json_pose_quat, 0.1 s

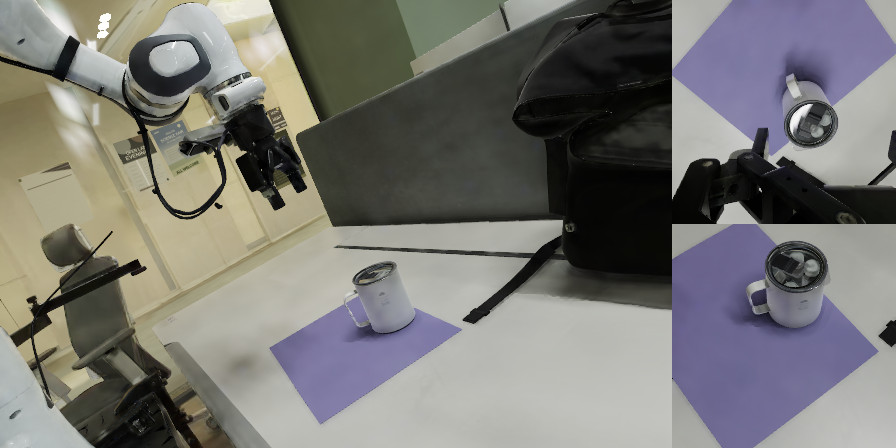R 495 -20 280, 8 -6 -99, 83 56 4, 88. Camera 174 -697 364, 48 85 -20, 76 -52 -38
{"arm": {"position": [0.495, -0.020, 0.280], "rotation": [0.051, 0.469, 0.882, -0.007], "gripper": 0.088}}

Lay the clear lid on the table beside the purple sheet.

{"arm": {"position": [0.527, -0.072, 0.189], "rotation": [0.016, 0.619, 0.785, -0.004], "gripper": 0.089}}
